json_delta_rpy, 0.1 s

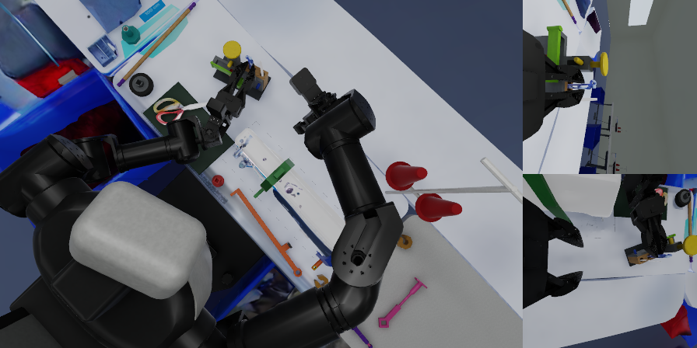R 526 -10 170, 8 24 -97, 99 -9 6, 61. L 521 236 142, 95 31 -3, 31 -95 3, 14. Camera 263 -78 1104, 5 5 -100, 71 -70 0

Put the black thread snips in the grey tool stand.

{"right": {"grip": 0.67}, "left": {"position": {"x": -0.1, "y": 0.2, "z": 0.3}, "grip": 0.00}}
